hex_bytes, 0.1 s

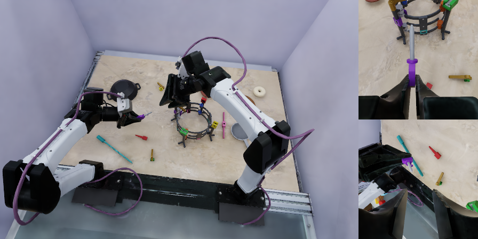R -36 617 403, -67 71 21, 74 66 15, 38. L -157 702 379, 91 37 20, 19 7 -98, 8. Camera 864, 2 88 47, 100 -2 0

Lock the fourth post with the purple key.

7FF80A7F97EF8098008CF81A8048427B481B7FFFFF
